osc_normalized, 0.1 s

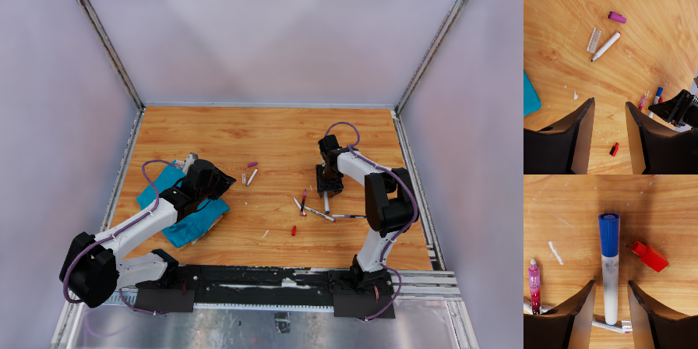R 308 -223 16, 18 0 -98, 2 -100 0, 33. L 285 122 129, 73 -26 -63, 37 -62 69, 32. Camera -178 -12 970, 51 3 -86, 3 -100 -1

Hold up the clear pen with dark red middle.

[-0.012, -0.004, 0.027, -0.001, 0.011, 0.000, 0.24, 0.000, -0.030, 0.015, 0.055, 0.034, -0.034, 0.04]
